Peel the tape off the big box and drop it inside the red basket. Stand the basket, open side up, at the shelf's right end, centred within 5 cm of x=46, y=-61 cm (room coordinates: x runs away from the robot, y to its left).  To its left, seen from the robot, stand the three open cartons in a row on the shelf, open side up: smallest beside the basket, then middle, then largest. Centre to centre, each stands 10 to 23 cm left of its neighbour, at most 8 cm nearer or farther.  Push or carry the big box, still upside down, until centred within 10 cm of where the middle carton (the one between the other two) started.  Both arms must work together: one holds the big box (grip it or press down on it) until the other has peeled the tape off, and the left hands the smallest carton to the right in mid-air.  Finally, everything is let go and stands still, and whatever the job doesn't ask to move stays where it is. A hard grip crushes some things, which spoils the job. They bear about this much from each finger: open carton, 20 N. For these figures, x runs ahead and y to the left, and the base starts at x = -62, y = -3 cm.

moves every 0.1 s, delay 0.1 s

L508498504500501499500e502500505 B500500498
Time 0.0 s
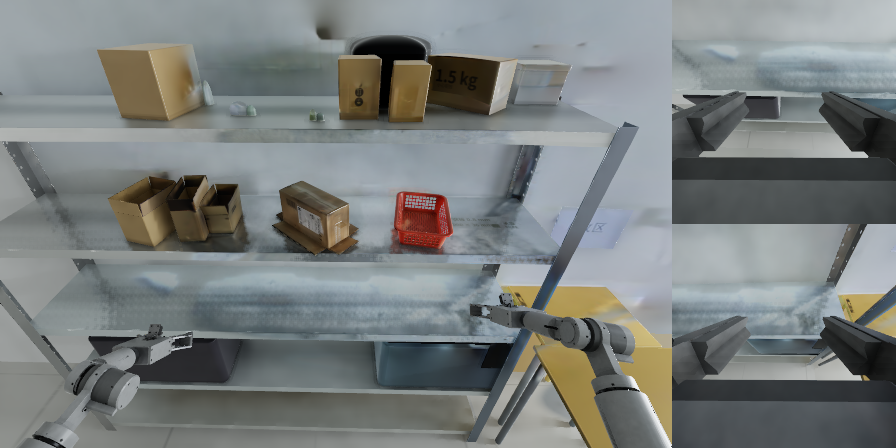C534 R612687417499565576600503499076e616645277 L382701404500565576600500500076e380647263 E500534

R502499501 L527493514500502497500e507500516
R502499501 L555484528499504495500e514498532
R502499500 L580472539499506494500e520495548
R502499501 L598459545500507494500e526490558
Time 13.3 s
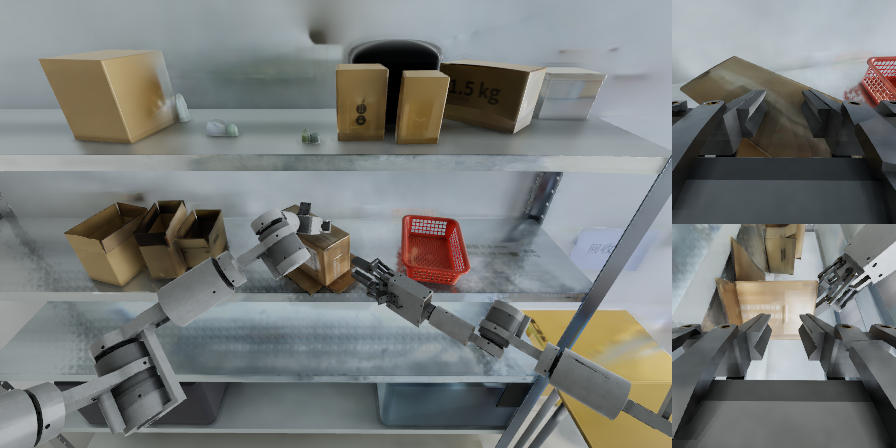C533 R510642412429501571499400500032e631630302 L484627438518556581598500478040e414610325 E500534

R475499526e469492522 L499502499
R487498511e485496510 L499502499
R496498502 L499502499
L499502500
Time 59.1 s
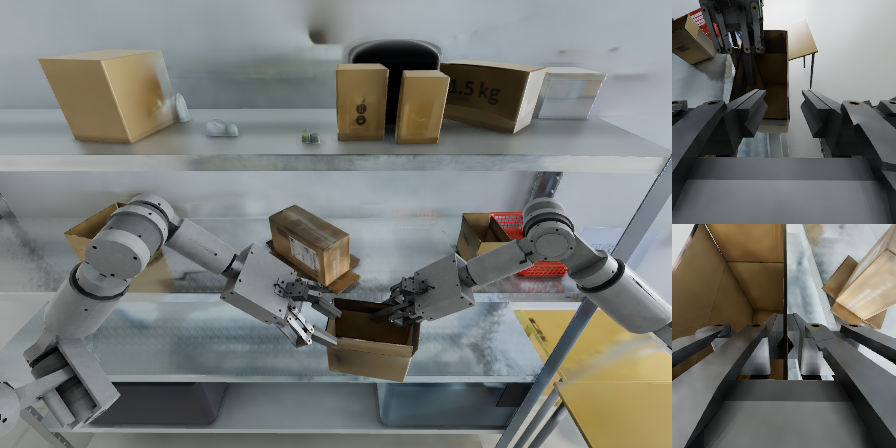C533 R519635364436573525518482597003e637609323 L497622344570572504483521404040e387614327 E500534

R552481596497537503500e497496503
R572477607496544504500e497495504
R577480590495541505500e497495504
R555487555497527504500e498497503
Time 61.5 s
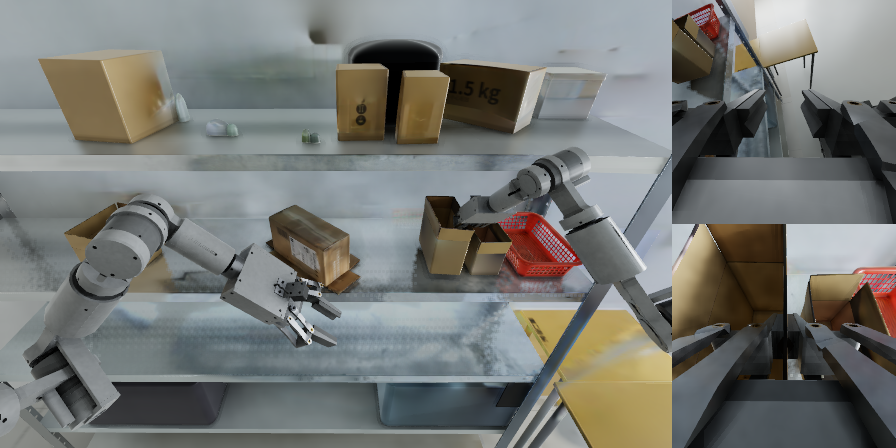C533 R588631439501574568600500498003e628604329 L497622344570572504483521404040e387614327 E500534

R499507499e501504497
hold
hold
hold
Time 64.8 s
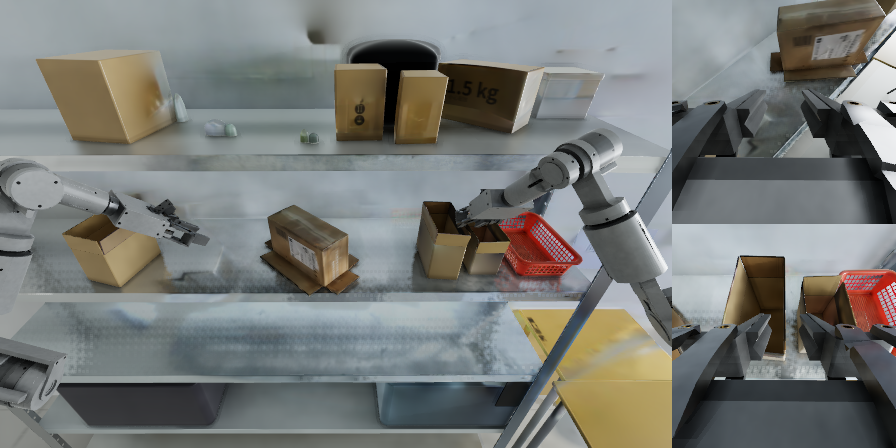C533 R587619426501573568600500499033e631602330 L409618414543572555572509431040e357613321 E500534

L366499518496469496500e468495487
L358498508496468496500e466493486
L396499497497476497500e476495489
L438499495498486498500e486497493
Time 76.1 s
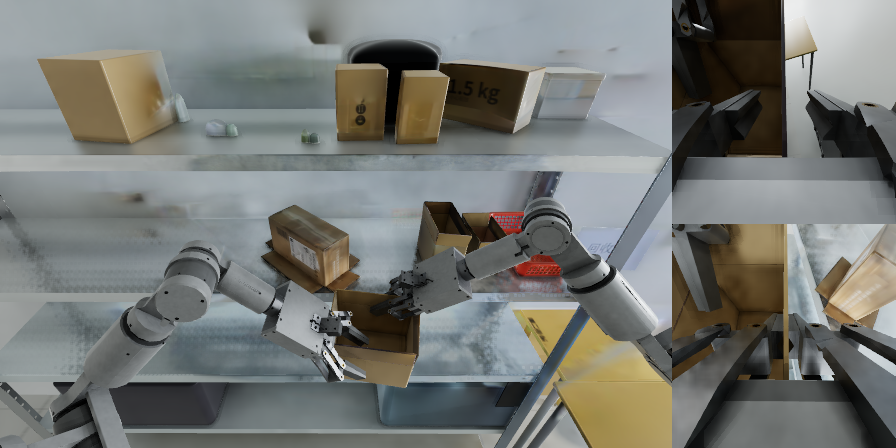C533 R519634367436572526517481597003e630615320 L509636340570572503483520404051e400626313 E500534

L463459497e488485520
L483483499e494493509
L497496500
hold
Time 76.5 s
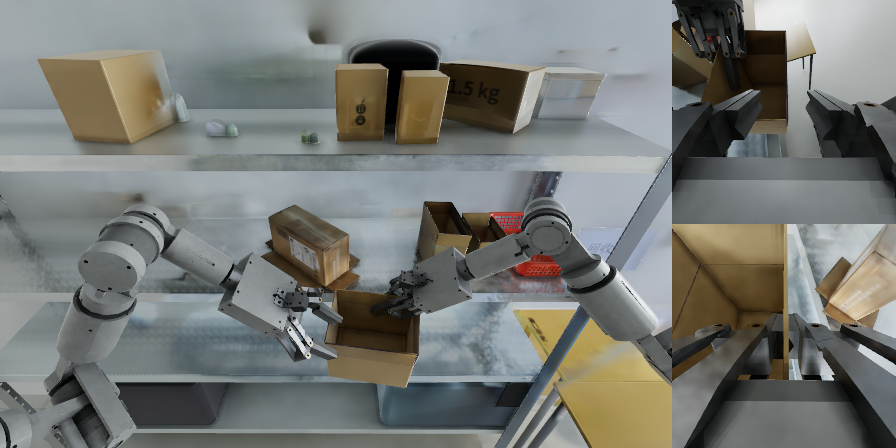C533 R519634367436572526517481597003e630615320 L498622339570571504483521404051e397621319 E500534

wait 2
R503499508500503499500e498498502
R512496528500511498500e493495506
R523490552499521497500e487492511
R535483567499530497500e482488516
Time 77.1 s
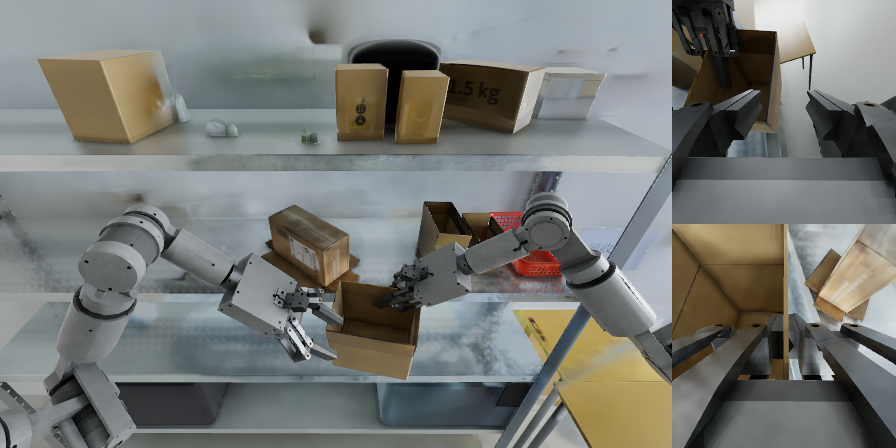C533 R523634375441574532528481594003e628614321 L498623339570571503483521404051e397621319 E500534

R543477571499535498500e480485518
R548473567499536499500e479483518
R547472556499534501500e480484516
R540476540500528502500e484487512
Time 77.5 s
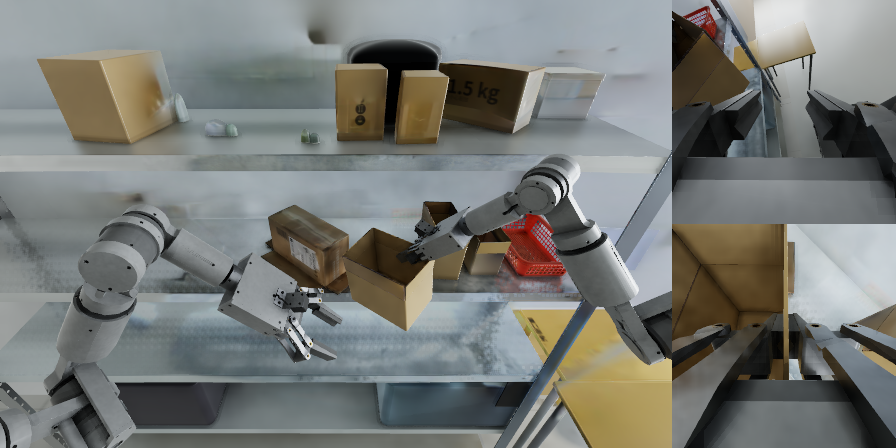C533 R541624403465576555570482569003e621608328 L498623339570571503483521404051e397621319 E500534

R525485523500517501500e491492507
R509494508500506500500e496496503
R501498501
hold
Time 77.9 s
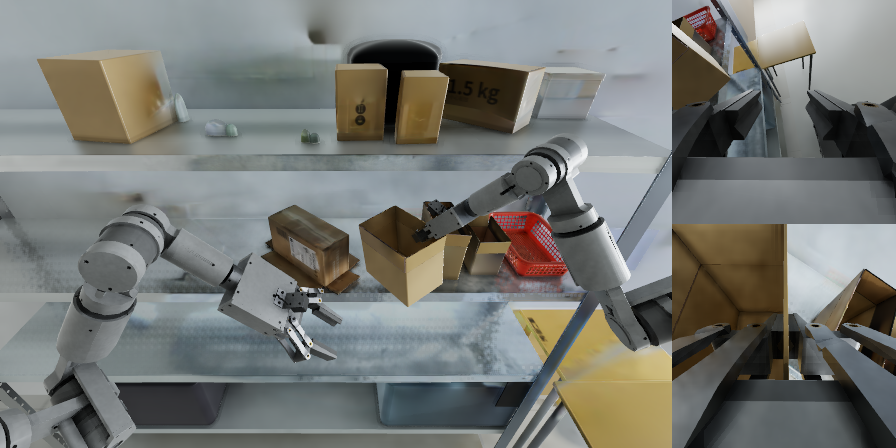C533 R550619412477576561583483552003e617605331 L498623339570571503483521404051e397621319 E500534

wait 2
R499501509500504502500e495501500
R498505529499515507500e482501501
R497512549498525510500e466500502
R497520556499530510500e455499502
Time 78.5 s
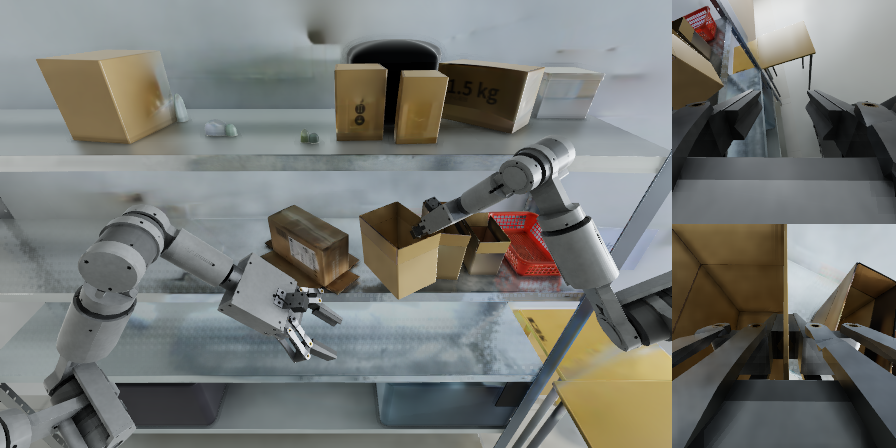C533 R551621420482575563592490538003e612605331 L498623339570571503483521404051e397621319 E500534

R498526549500529508500e454498499
R499526536501523504500e460498498
R498517520501514501500e473498498
R498506507501505500500e489498499
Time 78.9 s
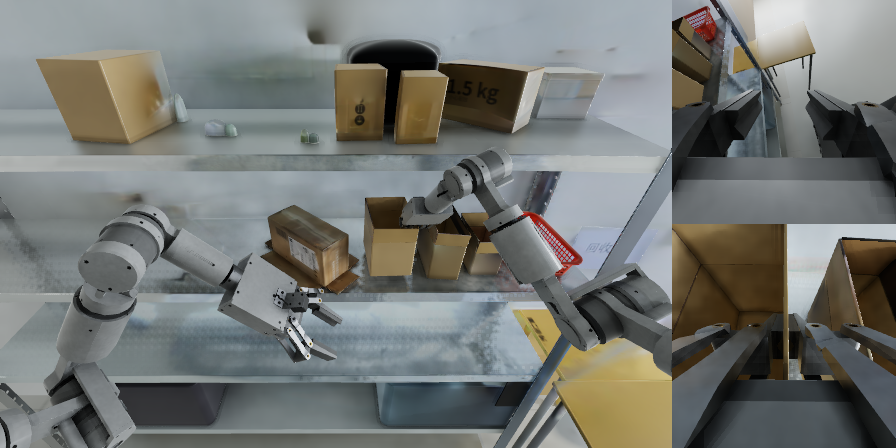C533 R551631438500574567600499501003e596604332 L497623339570571503483521404051e397621319 E500534

R499500502
hold
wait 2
R500504500e500502499
R501512500e500506495
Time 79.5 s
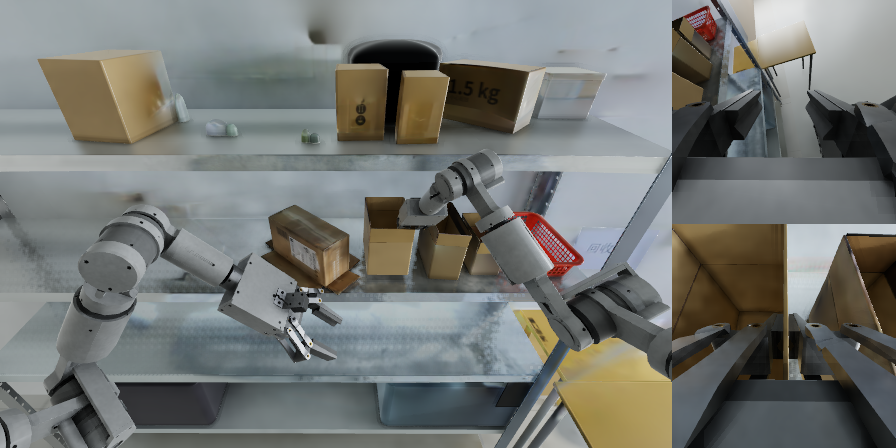C533 R550632439501573568600500499003e593605331 L498623339570571503483521404051e397621319 E500534

R502513500e500507495
R502507500e500504497
hold
hold
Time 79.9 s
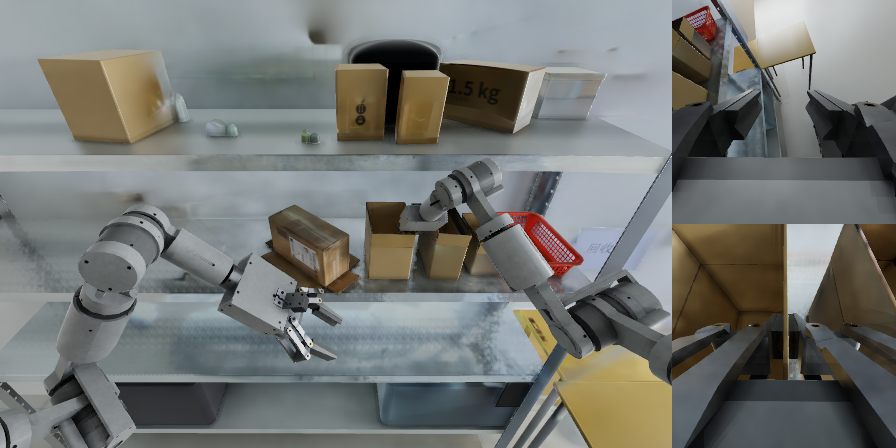C533 R551636439501574568600500498003e594607330 L498623339570571503483521404051e397621319 E500534

hold
hold
R499500500500500500531
R500500500500500500531
R500500500500500500522
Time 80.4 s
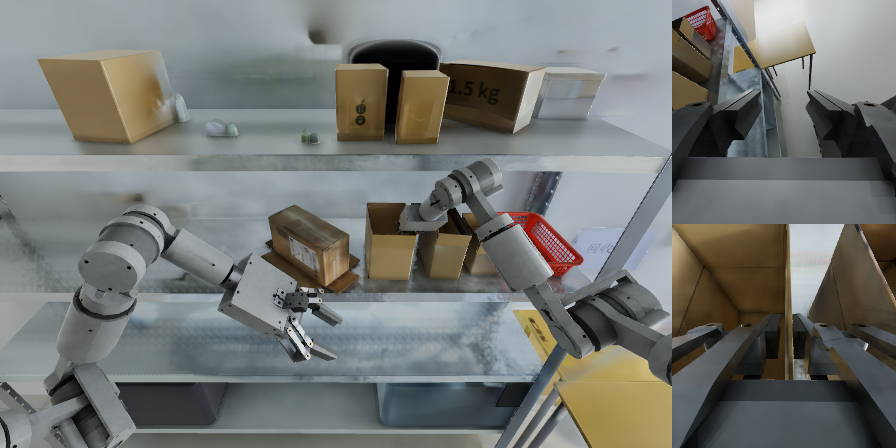C533 R551636439501573568600500498020e594607330 L498623339570571503483521404051e397621319 E500534

hold
hold
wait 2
R499496497e500500500
R499486490502500500500e501502498
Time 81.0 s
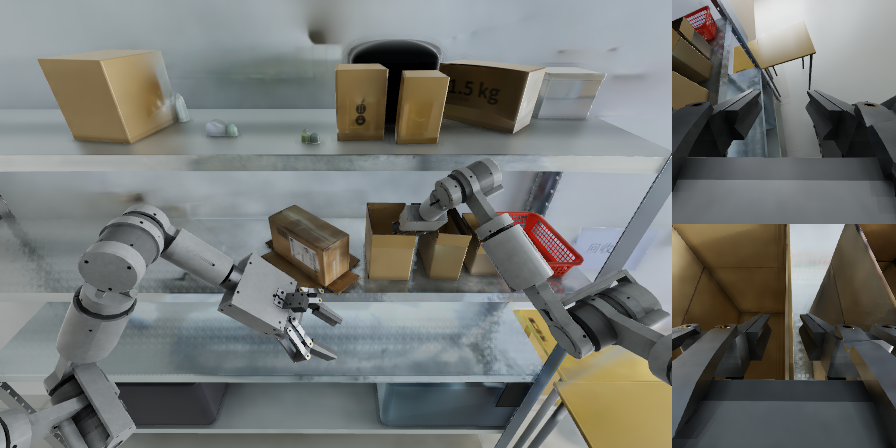C533 R551635439501573568600500498033e594607330 L498623339570571503483521404051e397621319 E500534

R498475481504499500500e503506496
R498468473506499499500e503508495
R499466467507500499500e503509494
R501467463506501500500e503509493
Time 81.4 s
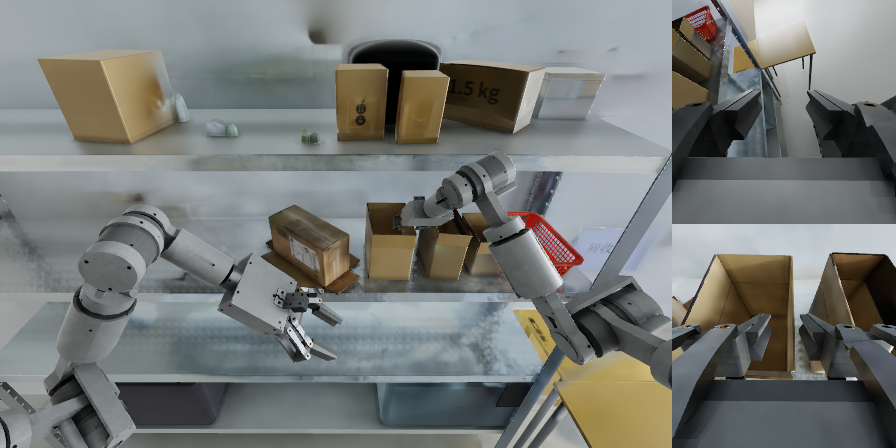C533 R549623431501568573600499500033e594609328 L498623339570571503483521404051e397621319 E500534

R502472464506500501500e503508494
R503478470505500501500e504507495
R502488480e502504497
R501496493e500501499
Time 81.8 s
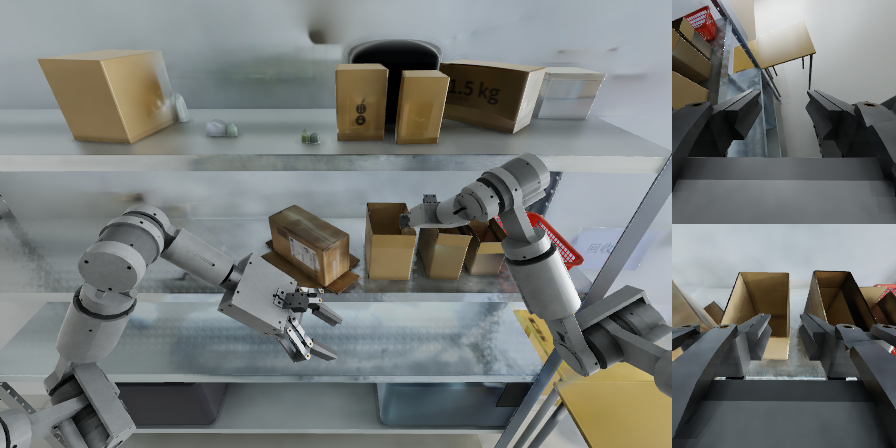C533 R550613417500562578600500499033e596612326 L498623339570571503483521404051e397621319 E500534

hold
hold
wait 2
L502500504499498500500e501500500
L508499517498494499500e503498502
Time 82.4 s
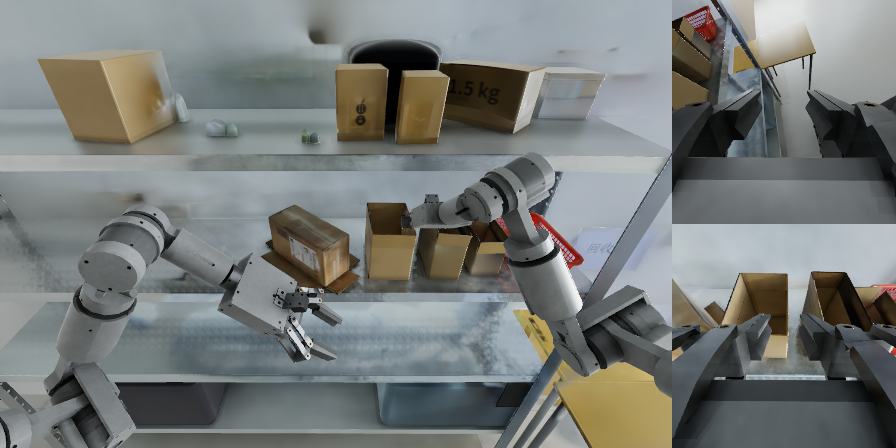C533 R550612416501562578600500499033e596612326 L498623339570571503484521404051e397621319 E500534

L515498535497488497500e506496504
L520497553496482496500e509493506
L522498567495479495500e512491508
L521499580495476495500e515488509
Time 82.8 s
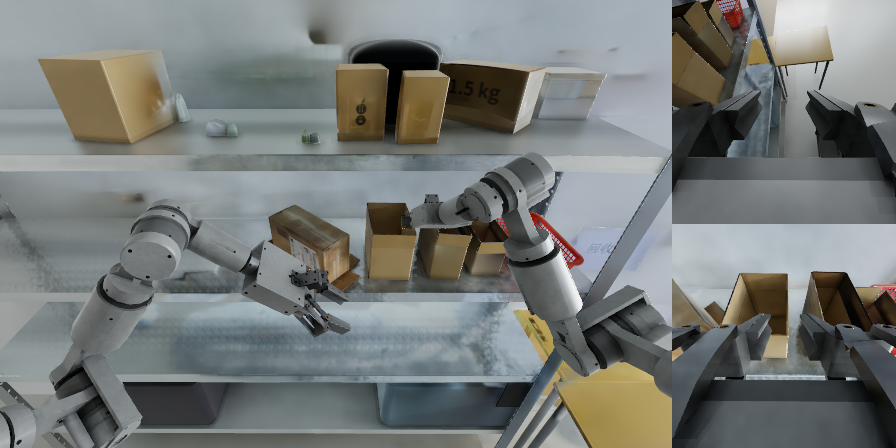C533 R550612416501562578600500499033e596612326 L504623357571569514505515401051e399619321 E500534

L517500589496473495500e517487510
L512501594499472494500e517486509
L506502595501473494500e517485509
L499502593503474496500e518483509
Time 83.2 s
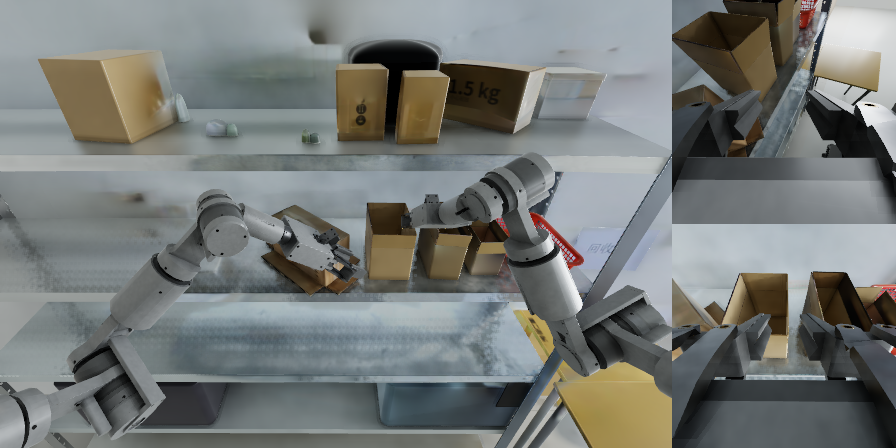C533 R550612416501562578600500499033e596612326 L510624395566564539545508411051e406613325 E500534

L494500587504476496500e519482509
L491499578506480497500e518483508
L490498569507483498500e516484507
L489497558507486498500e515485506
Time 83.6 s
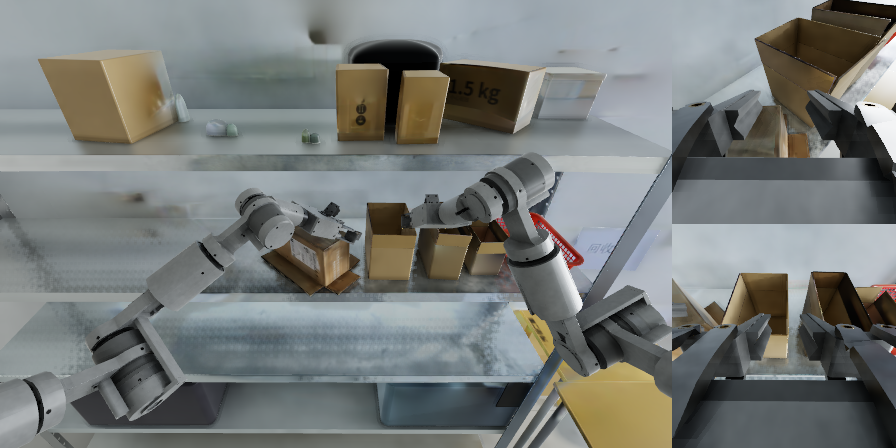C533 R550612416501562578600500499033e596612326 L508625431552558563573509432051e413607328 E500534

L490496546507489499500e513487504
L493496535506492500500e511489503
L496496524505495500500e508491503
L498498513503497500500e504495502
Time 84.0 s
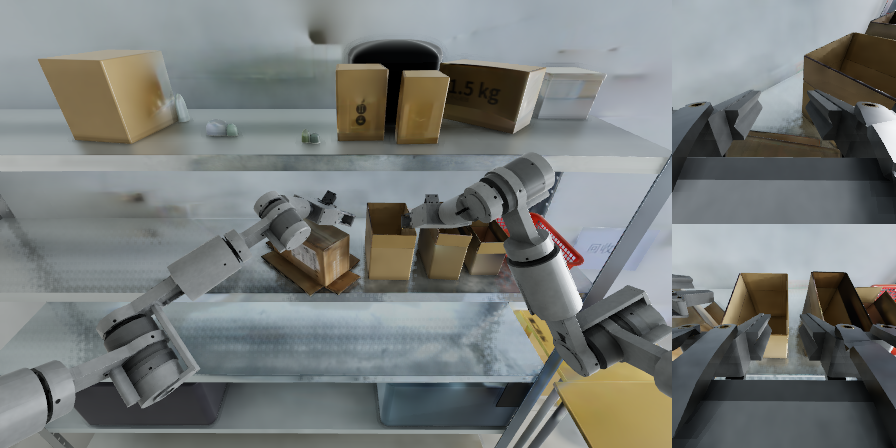C533 R550612416501562578600500499033e596612326 L504624449542551575582513445051e418602330 E500534

L498499505e502498501
hold
hold
hold
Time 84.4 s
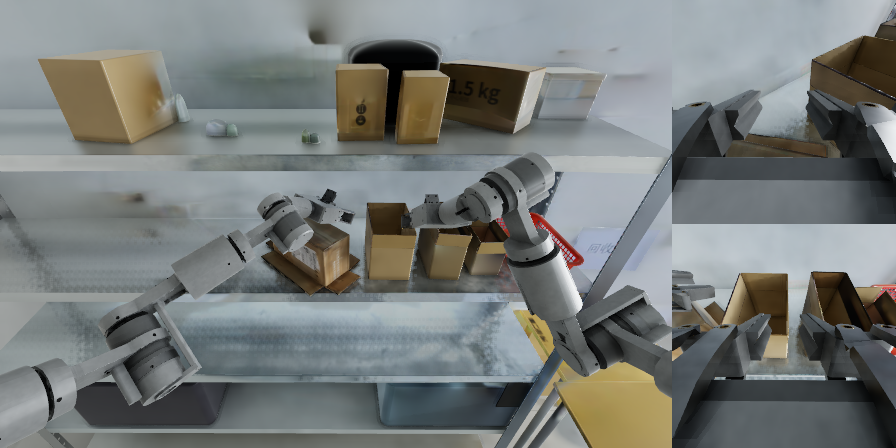C533 R550612416501562578600500499033e596612326 L504623451541550577583514446051e419601330 E500534

hold
L501511501e500502499
L502529502e501506495
L502532501e501507494
L501518499e501504497
L500504500
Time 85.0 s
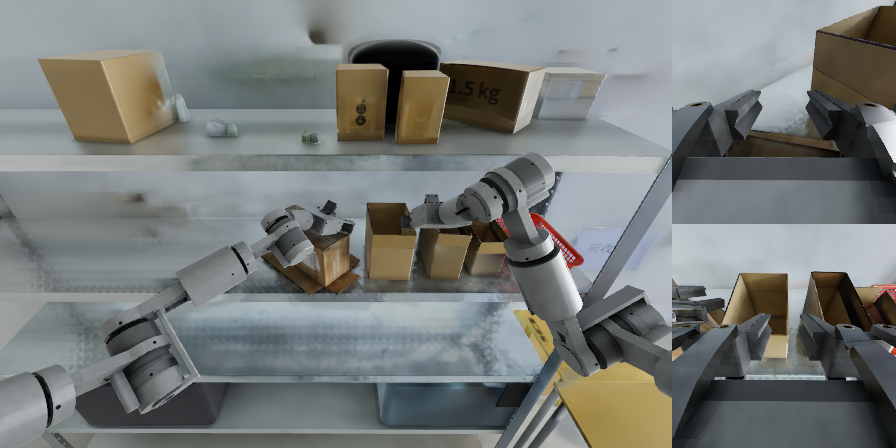C533 R550612416501562578600500499033e596612326 L504632452541549577583514447051e419603329 E500534

hold
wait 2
L487500504e490502502
L452500513500497499500e466509505
L413500519500494498500e438516506
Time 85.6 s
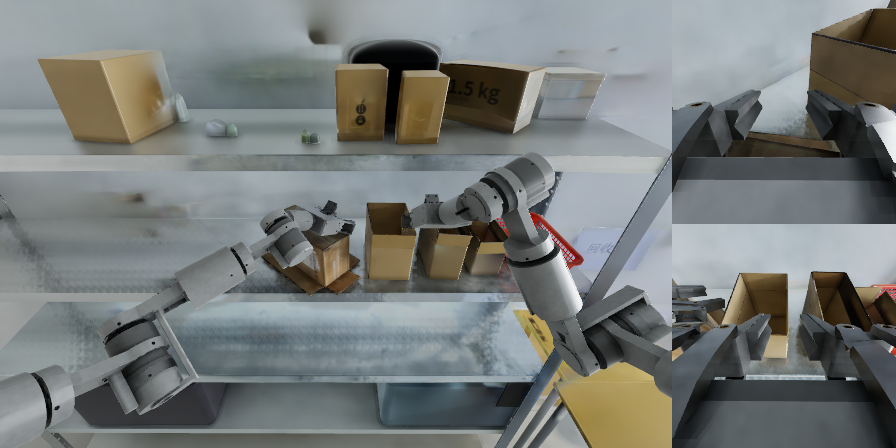C533 R550612416501562578600500499033e596612326 L502631453542549577583514446051e415604329 E500534

L389502515499493499500e418517502
L388502504499494501500e413513496
L408501494500497502500e424508491
L442501492e450503491
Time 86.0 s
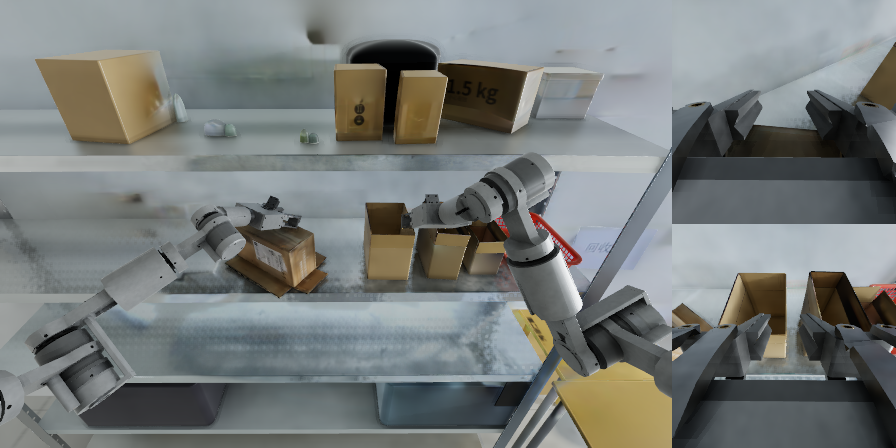C533 R550612416501562578600500499033e596612326 L460631458535548580587513453051e386610330 E500534

L476502496e480501496
L496501499
hold
hold
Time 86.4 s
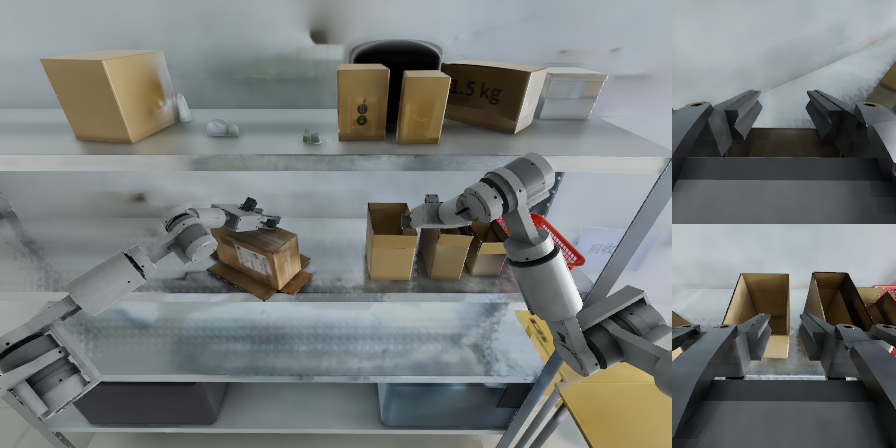C533 R550612416501562578600500499033e596612326 L449631457534549580588514454051e375610328 E500534

hold
L500489500e500496504
L500470500e499489509
L500467499e498487510
L500480500e499493505
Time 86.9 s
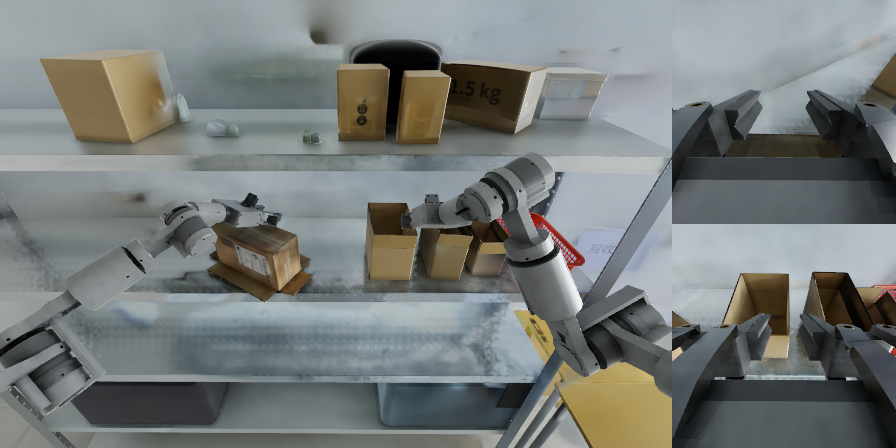C533 R550612416501562578600500499033e596612326 L450625456535549580587514453051e375609330 E500534

L500495501
L500500500
hold
hold
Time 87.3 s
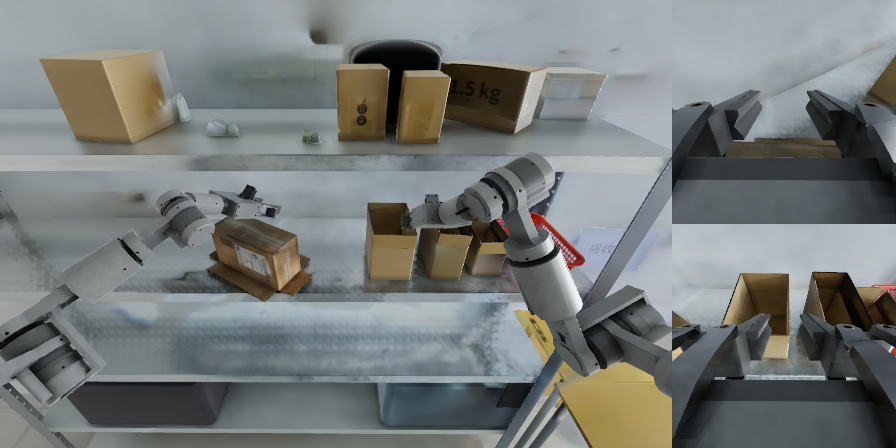C533 R550612416501562578600500499033e596612326 L450622456535549580587514453051e374607330 E500534

hold
L499501495500500499500e495503497
L496501481499502495500e484511488
L492500466499503492500e471519478
L488498458499503490500e465520471
L487497459500503492500e467517471
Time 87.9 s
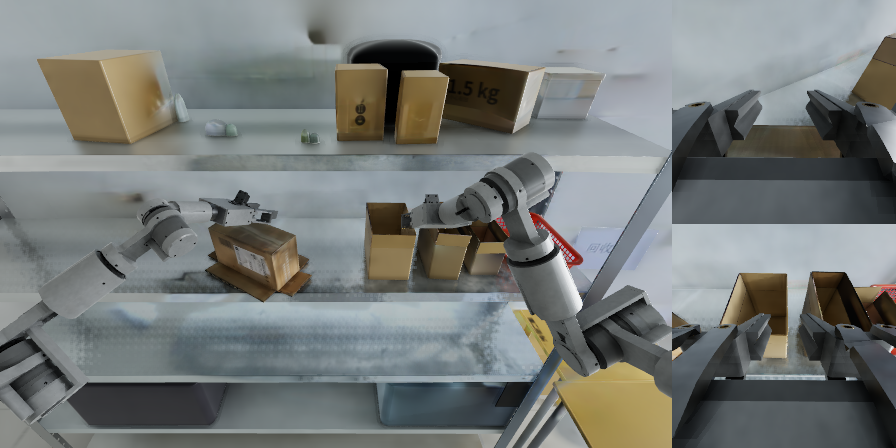C533 R550612416501562578600500499033e596612326 L448621446542546578587506450051e368612325 E500534

L490498471500502495500e477511480
L496500488e491504492
L499500498
hold
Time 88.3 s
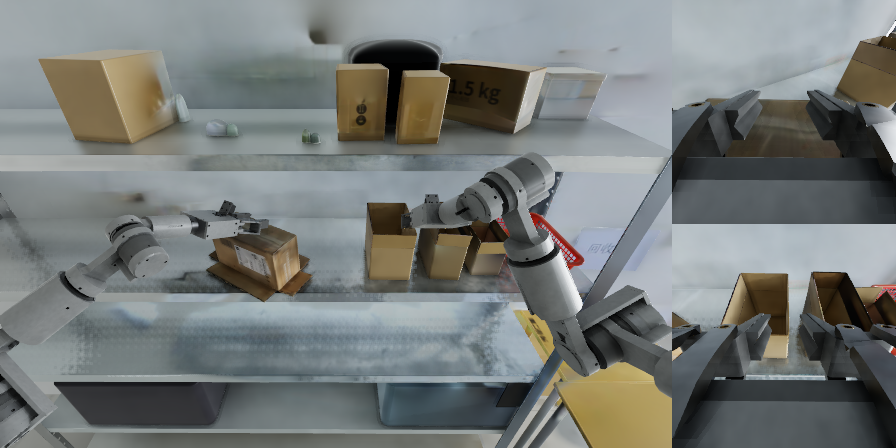C533 R550612416501562578600500499033e596612326 L445621436546544577586500448051e359616318 E500534

hold
hold
L500507500e499502498
L500522500e500508492
L500525500e501510490
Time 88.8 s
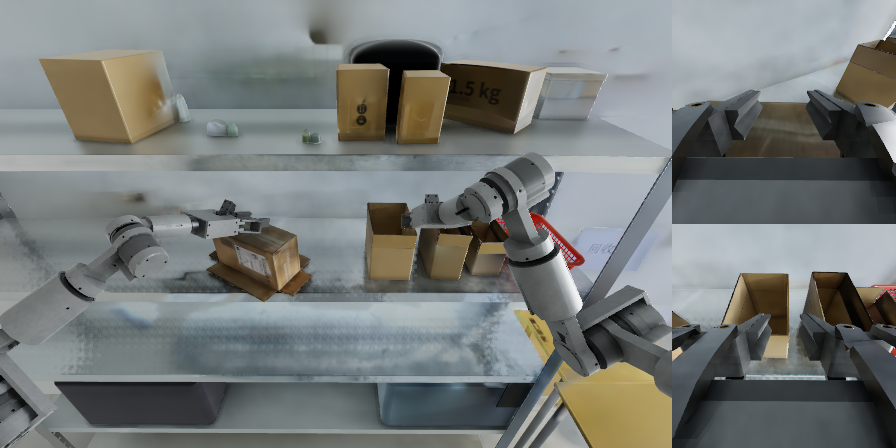C533 R550612416501562578600500499033e596612326 L445622437547543577586500448051e359617318 E500534

L500514499e501505495
L500503499
hold
hold
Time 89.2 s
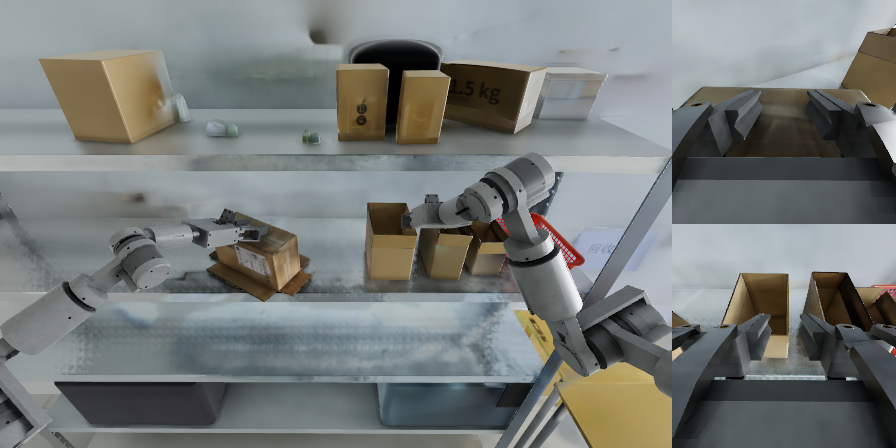C533 R550612416501562578600500499033e596612326 L444627437546543578586500449051e359619315 E500534

hold
L501501500e500499501
L500502500e500499500
Le500500500
Le500500501
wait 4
L500501500e500499501
L500501500e500499500
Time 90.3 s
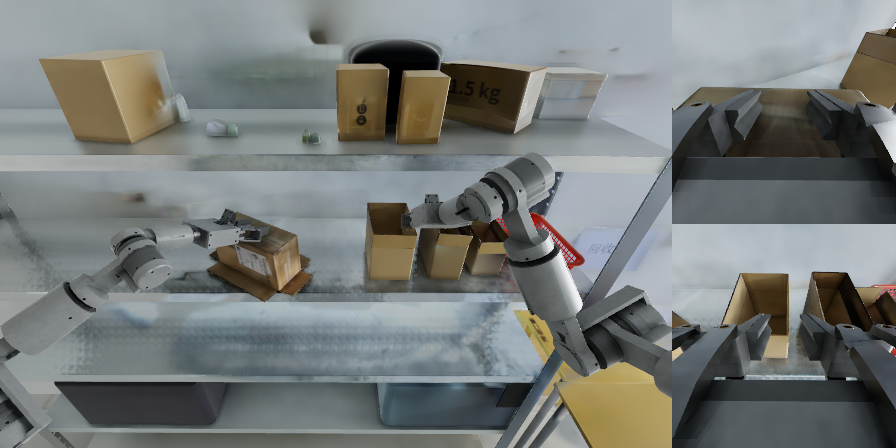C533 R550612416501562578600500499033e596612326 L445627437546543577586500449051e359619315 E500534

L500502500e500500500
Le500500500
hold
hold
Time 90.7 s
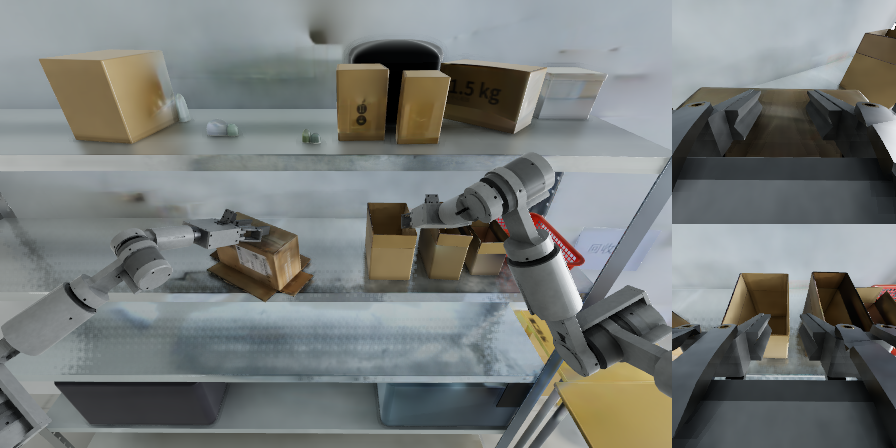C533 R550612416501562578600500499033e596612326 L445627437547543578586500448051e359619315 E500534

hold
hold
Le500499501
L500502500e500499500
L501502500e500500500
Le500500500
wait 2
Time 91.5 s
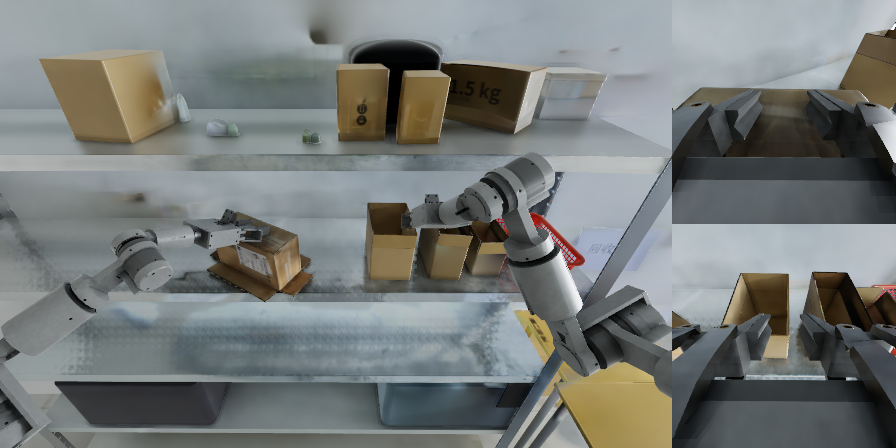C533 R550612416501562578600500499033e596612326 L445627437547542578586500448051e358618315 E500534

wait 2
L494501501
L487501502
L485501501
L484501502
L485501502
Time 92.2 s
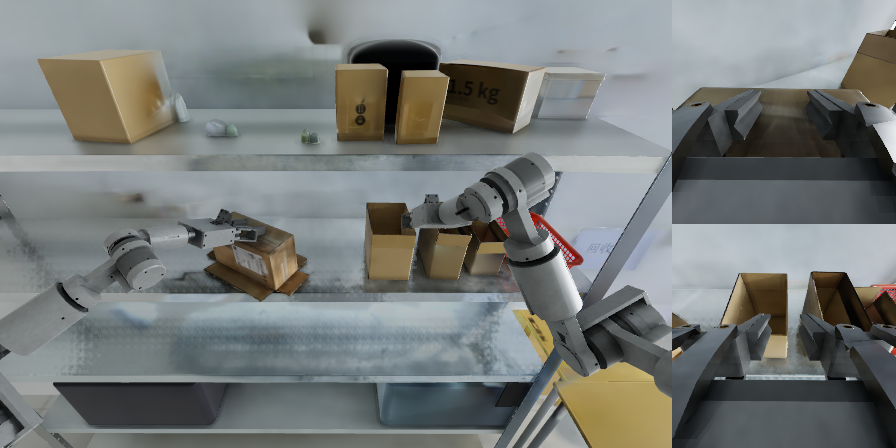C533 R550612416501562578600500499033e596612326 L441627437547542577585500448051e355618314 E500534

L485501502
L488501501
L488501501
L486501501
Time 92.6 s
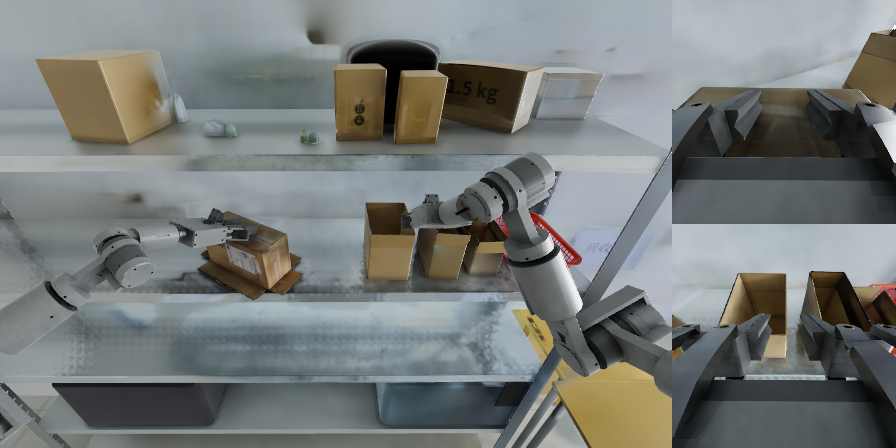C533 R550612416501562578600500499033e596612326 L436627438547542577585500448051e351616313 E500534

L484501502
L484501502
L484501502
L484501502
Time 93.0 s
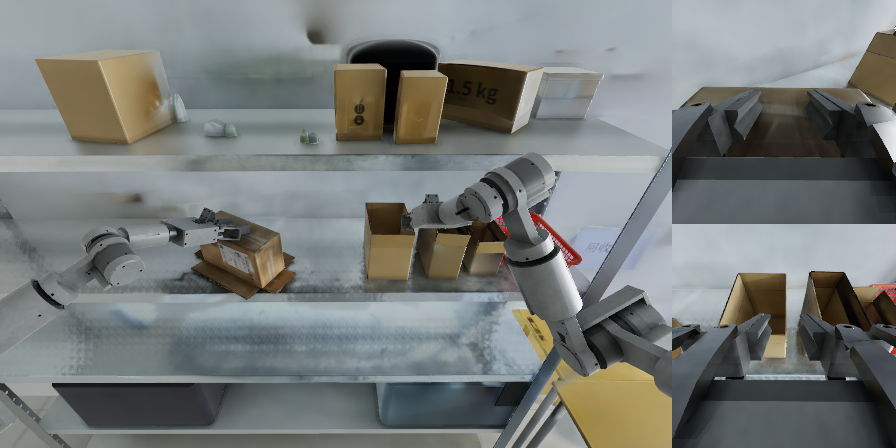C533 R550612416501562578600500499033e596612326 L430627439547542577585500448051e347615312 E500534

L488501501
L488501501
L486501501
L484502502
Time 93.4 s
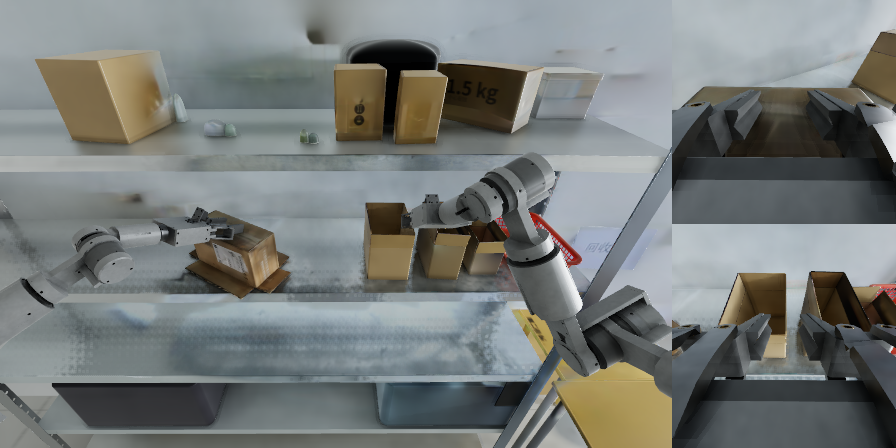C533 R550612416501562578600500499033e596612326 L426627439547542577585500448051e343613312 E500534

L484502502
L484501501
L483501501
L488501501
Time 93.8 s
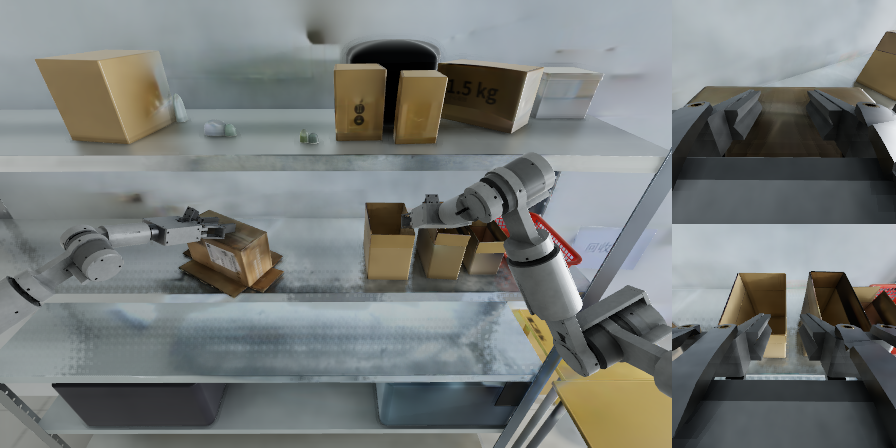C533 R550612416501562578600500499033e596612326 L420627440547542577585500448051e339611310 E500534

L488501501
L486501501
L484501502
L484502502
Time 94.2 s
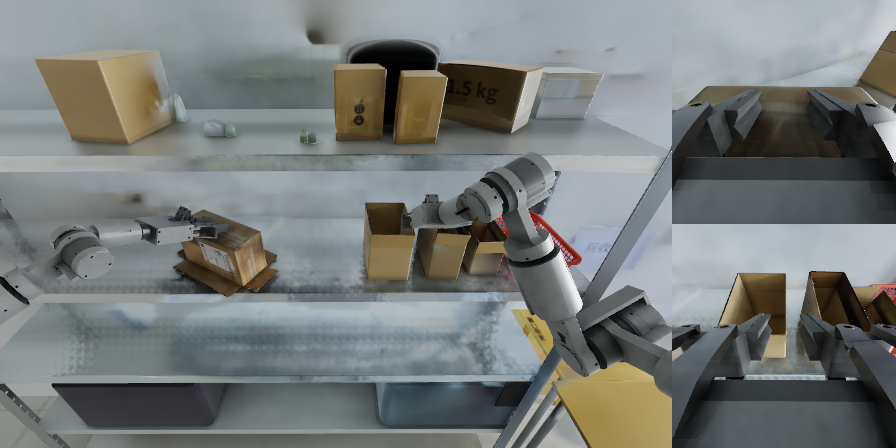C533 R550612416501562578600500499033e596612326 L415627441547542577585500448051e336609309 E500534

L483502501
L483501501
L488501501
L488501501
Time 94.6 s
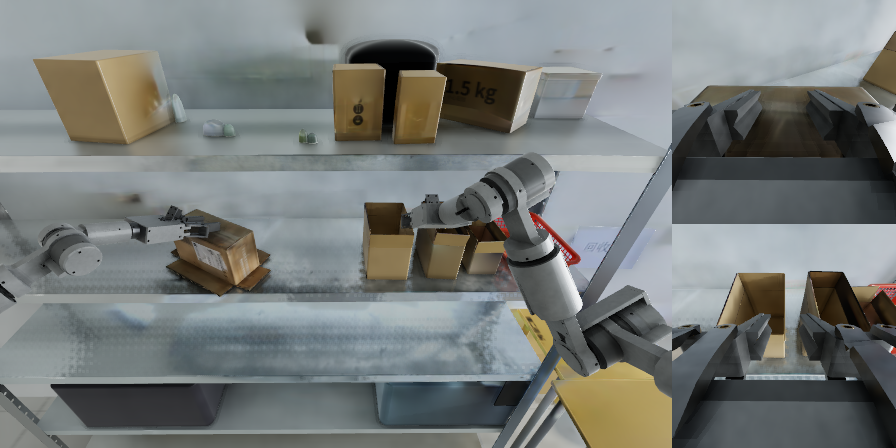C533 R550612416501562578600500499033e596612326 L409627442547542578586499448051e332606308 E500534

L486501501
L483502501
L483502501
L484501501
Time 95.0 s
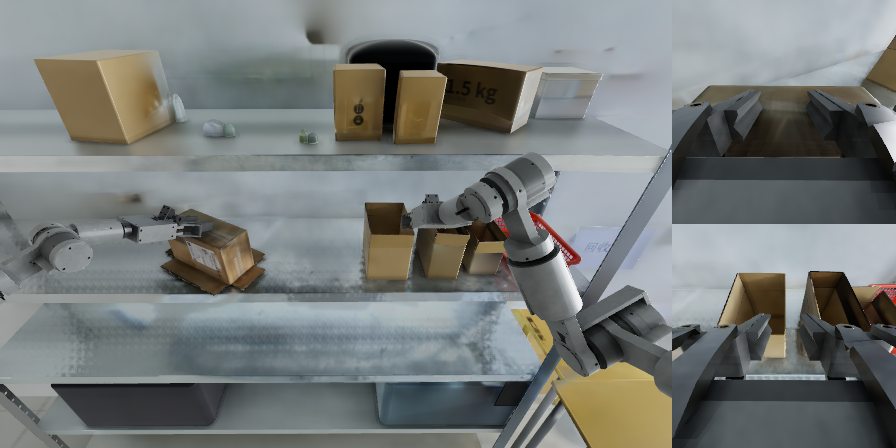C533 R550612416501562578600500499033e596612326 L404627443547542577585499448051e330604307 E500534

L484501501499500500500
L487502501
L487501501
L486501501
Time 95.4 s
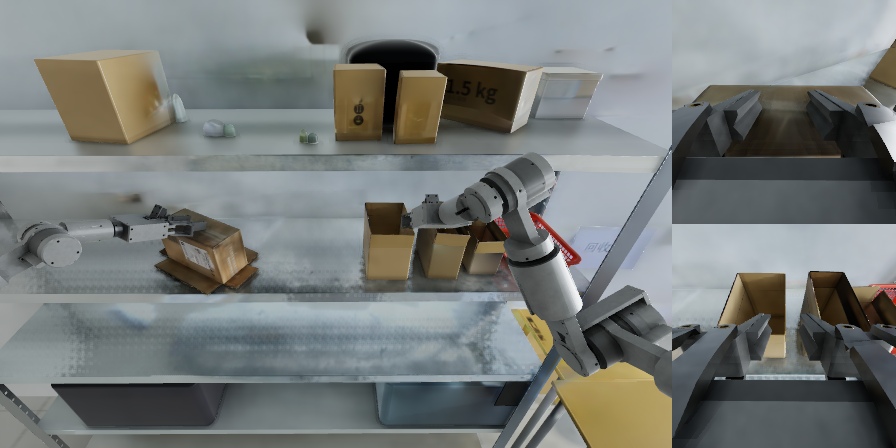C533 R550612416501562578600500499033e596612326 L398627443548542577585499448051e327601307 E500534

L484501501
L484502501
L485502501
L486502501
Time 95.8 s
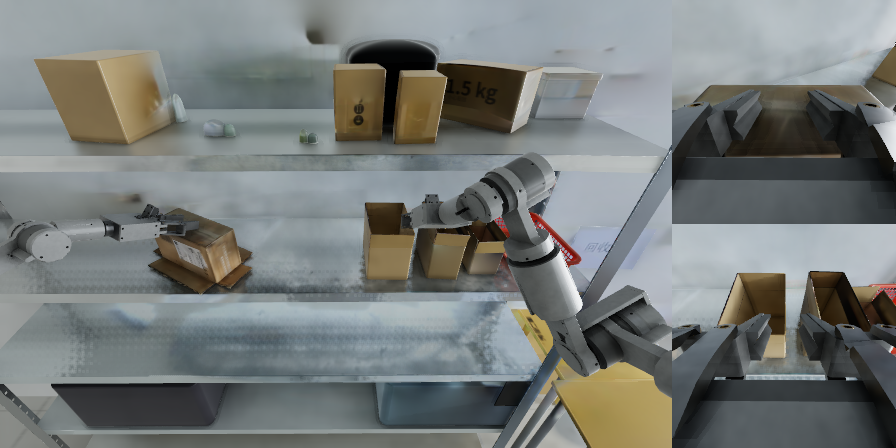C533 R550612416501562578600500499033e596612326 L393627444548542577585499448051e324599306 E500534

L487502500
L492501500
L493502500
L491502500
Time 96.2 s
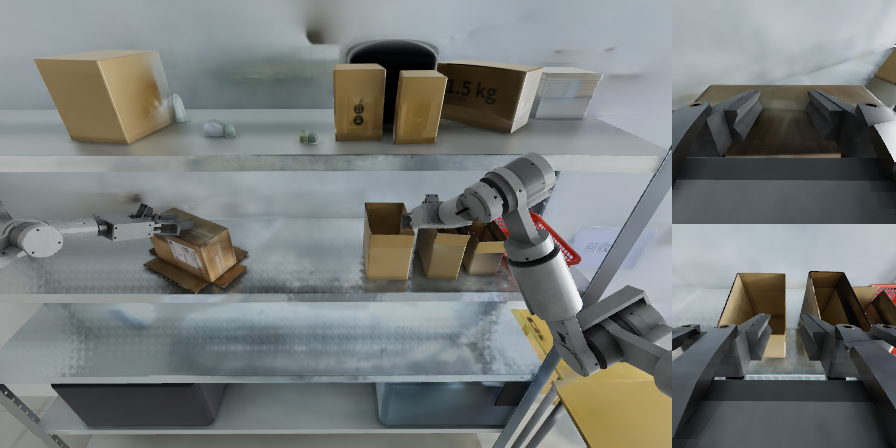C533 R550612416501562578600500499033e596612326 L389627445548542577585499448051e323598306 E500534

L490501500
L491502500
L492502500
L493501500
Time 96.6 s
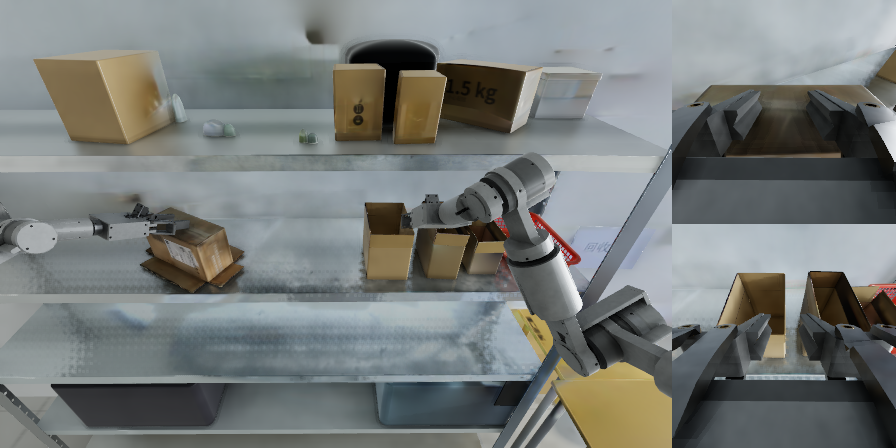C533 R550612416501562578600500499033e596612326 L386627445548542577585499448051e322597305 E500534

L493501499
L493502499
L494502500
L495501500
